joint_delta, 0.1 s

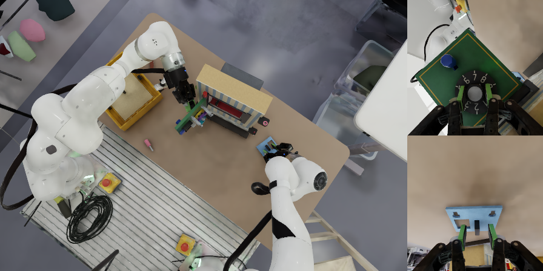R joints -33 24 39 -119 26 146 90, 623 -288 26, 15 48 -86, -96 29 0, 38. L joints -32 34 33 -88 -75 69 -105, 539 90 191, -50 -81 -31, 61 -7 -79, 33. Camera 361 -111 1267, 11 8 -99, 59 -81 0

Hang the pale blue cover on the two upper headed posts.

R505502498501496506503462 L500500500500500500500468
